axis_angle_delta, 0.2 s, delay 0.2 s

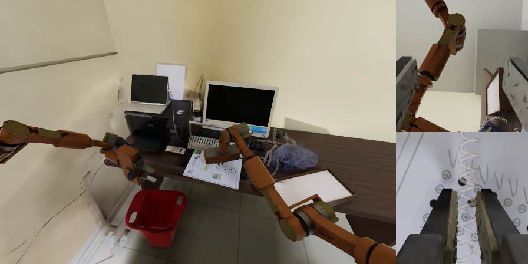R 794 -107 56, 41 -5 -91, 13 -99 11, 7. L 595 178 183, -49 -87 4, -3 -3 -100, 39. Base. Camera 162 0 684, 82 1 -57, 2 -100 1

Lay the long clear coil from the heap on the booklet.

right position: 0.4 0.2 -1.7; rotation: -0.44 0.65 0.61 0.4; gripper: 0.0
left position: 0.0 0.0 0.0; gripper: 3.9
base: 0.0 0.0 0.0
